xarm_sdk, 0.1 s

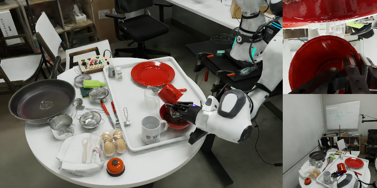R 560 237 126, 41 -88 -24, 91 40 10, 10. Camera 926 915 812, -26 -73 -63, -94 33 0
arm.set_servo_cartesian([560.1, 236.7, 125.7, 157.6, 74.8, 91.7])
arm.set_gripper_position(99)

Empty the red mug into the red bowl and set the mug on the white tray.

arm.set_servo_cartesian([559.7, 235.7, 125.8, 158.3, 74.5, 92.3])
arm.set_gripper_position(1)
